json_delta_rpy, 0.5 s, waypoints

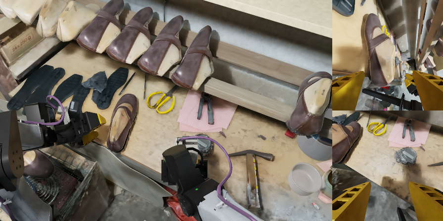R 275 -48 90, 69 19 -70, 25 -97 -1, 71. L 336 241 88, 63 -70 -34, 1 -43 90, 92. Camera -78 -79 814, 59 14 -80, 24 -97 1

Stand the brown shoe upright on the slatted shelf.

{"right": {"position": {"x": 6.5, "y": 91.6, "z": 6.4}, "rotation": {"roll": 0.2, "pitch": -5.5, "yaw": -2.3}, "grip": 0.83}, "left": {"position": {"x": -57.5, "y": 94.1, "z": 75.4}, "rotation": {"roll": -0.7, "pitch": 4.0, "yaw": 15.1}, "grip": 1.00}}
